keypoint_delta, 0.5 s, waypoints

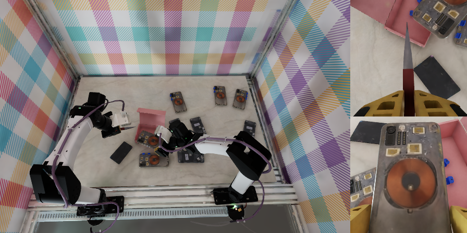R -55 889 380, -72 66 21, 34 7 94, 72. L -246 795 410, 29 93 24, 33 14 -93, 8. Camera 965, 2 86 52, 100 -2 0

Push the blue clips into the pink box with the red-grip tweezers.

R501501499506502516494499484 L440624382549452568540459543
